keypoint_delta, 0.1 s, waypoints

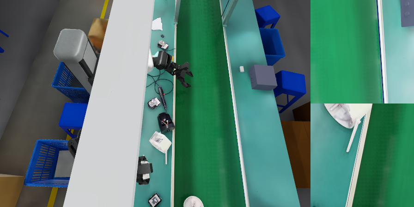R -40 1075 30, 46 88 8, 17 1 -99, 92. L 314 1230 718, 79 58 -19, -23 -1 -97, 92. Camera 1368, 0 92 39, 100 0 0

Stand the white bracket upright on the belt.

R462496492491505496489504496
